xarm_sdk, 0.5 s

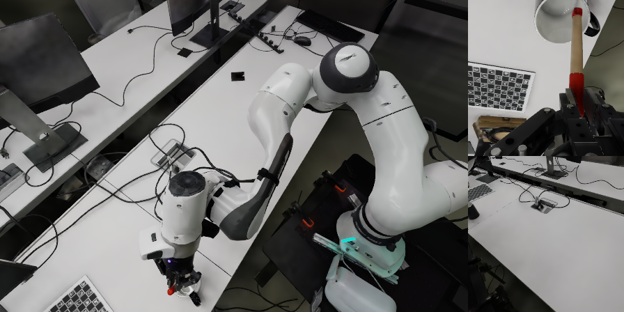R 269 547 223, -21 46 -86, -93 -38 3, 15. Camera 138 455 929, 39 -35 -85, -67 -74 0
arm.set_servo_cartesian([268.9, 547.4, 222.9, 178.0, 30.2, -68.9])
arm.set_gripper_position(148)

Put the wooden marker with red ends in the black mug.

arm.set_servo_cartesian([268.2, 563.5, 225.9, 180.2, 33.2, -63.7])
arm.set_gripper_position(0)
